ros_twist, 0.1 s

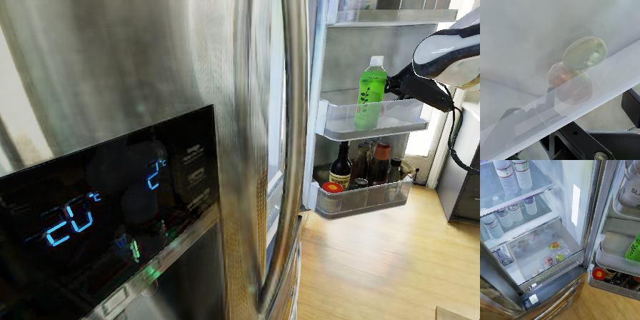R 435 -518 378, 61 -38 -70, 78 46 43, 70. Camera 321 450 581, 52 -74 -42, -82 -57 -3

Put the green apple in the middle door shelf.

twist: {linear: {x: -0.088, y: 0.046, z: 0.126}, angular: {x: 0.02, y: -0.15, z: -0.10}}
gripper: {position: 0.069}
